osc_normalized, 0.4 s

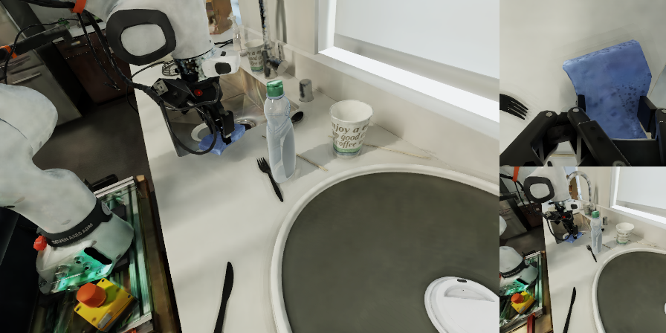R 370 42 59, 0 2 -100, -27 96 2, 52. Camera 283 -482 415, 20 71 -67, 89 -41 -18

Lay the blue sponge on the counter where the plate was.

[-0.128, -0.330, -0.046, 0.002, -0.009, -0.296, 0.32]
